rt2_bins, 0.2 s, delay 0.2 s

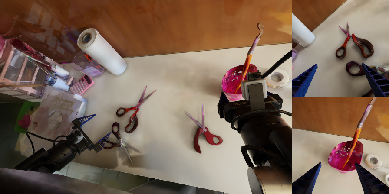R 345 -274 178, 82 23 -53, 24 -97 -5, 79. L 223 247 87, 73 -45 -51, -65 -68 -33, 103. Camera 155 -209 703, 28 38 -88, 12 -93 -36

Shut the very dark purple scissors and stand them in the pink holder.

0 122 133 123 128 128 128 62 125 126 126 130 126 121 0
